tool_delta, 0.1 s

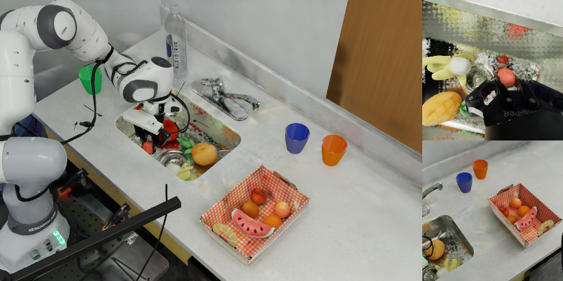R -215 1390 1176, -19 96 -22, -87 -6 50, 37. Camera 1288, 0 75 66, 100 0 0

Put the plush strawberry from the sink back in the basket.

R501502415499499500463
